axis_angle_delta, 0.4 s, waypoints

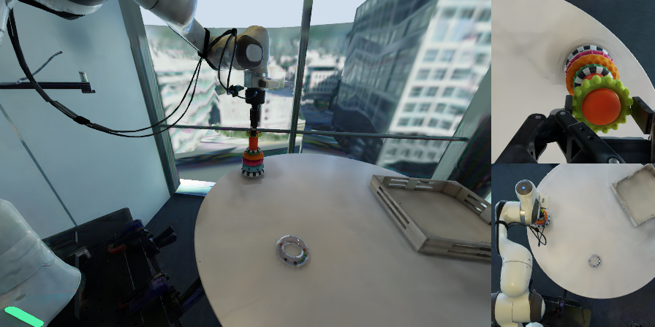R 688 97 190, -6 -1 -100, 66 75 -4, 65. Camera 212 -430 424, 56 68 -47, 77 -64 -1

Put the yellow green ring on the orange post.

position: -0.5 0.0 0.0; rotation: 0.55 -0.47 -0.69 0.6; gripper: 2.6
